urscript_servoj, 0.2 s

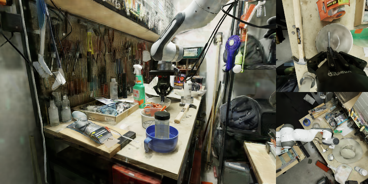R joints -12 31 -21 -99 21 123 48, 569 -299 49, -2 16 -99, 100 -2 -2, 8. Camera 312 492 260, 47 -86 -19, -88 -48 -2
servoj([-0.2119, 0.5443, -0.3630, -1.7253, 0.3686, 2.1456, 0.8322])
rq_move(233)

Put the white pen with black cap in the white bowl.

servoj([-0.2153, 0.5305, -0.3657, -1.7217, 0.3702, 2.1414, 0.8281])
rq_move(255)
